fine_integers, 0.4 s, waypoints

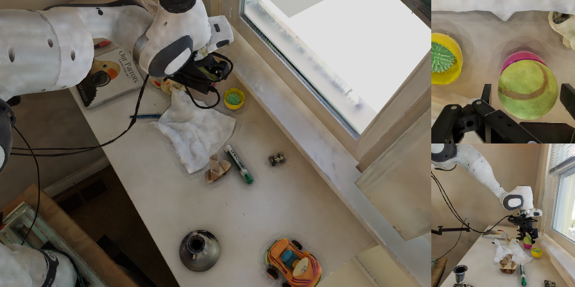R 668 21 51, 27 7 -96, -23 97 0, 79. Camera 234 -392 812, 33 30 -90, 65 -76 -1
66769,2066,5093,-3318,28437,534,7914

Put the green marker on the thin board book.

66298,1256,10844,-3466,28435,566,8031
